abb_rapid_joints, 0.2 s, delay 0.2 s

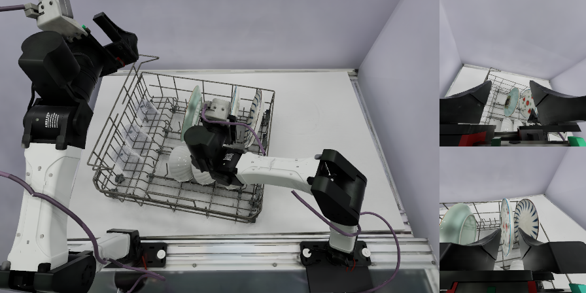R joints 63 111 79 20 84 6, 349 14 231, 93 -36 -4, -35 -93 11, 41. L joints -4 69 90 -23 0 -23, 373 272 476, 100 -6 -2, -5 -92 39, 88. Camera -111 44 856, 50 0 -87, -1 -100 0
T_ROB_R: MoveAbsJ [63.4,111.2,79.0,20.3,84.3,6.0], vmax, fine, tool0;
T_ROB_R: g_MoveTo 40.6;
T_ROB_L: MoveAbsJ [-3.6,68.6,90.1,-22.7,-0.1,-22.6], vmax, fine, tool0;
T_ROB_L: g_MoveTo 87.9;

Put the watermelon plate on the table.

T_ROB_R: MoveAbsJ [61.8,112.1,77.9,20.8,83.3,7.2], vmax, fine, tool0;
T_ROB_R: g_MoveTo 33.1;
